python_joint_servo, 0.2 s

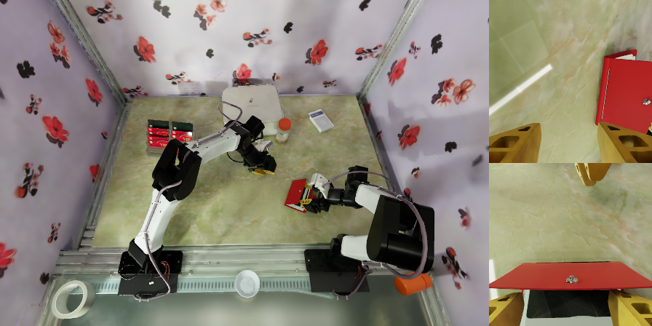R joints -16 78 24 -26 -57 -78, 219 -224 52, 33 77 -54, 92 -39 0, 59. L joints -41 133 105 -48 39 -23, 310 -96 54, -26 -60 -75, -28 -70 66, 39. Camera -113 -2 851, 50 -1 -86, -1 -100 0
right.servo_j([-0.277, 1.362, 0.424, -0.453, -0.986, -1.362])
right.gripper.move(0.059)
left.servo_j([-0.722, 2.321, 1.835, -0.832, 0.682, -0.406])
left.gripper.move(0.039)

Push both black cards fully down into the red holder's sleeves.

right.servo_j([-0.225, 1.317, 0.452, -0.460, -0.913, -1.250])
right.gripper.move(0.060)
left.servo_j([-0.676, 2.254, 1.871, -0.998, 0.707, -0.303])
left.gripper.move(0.050)
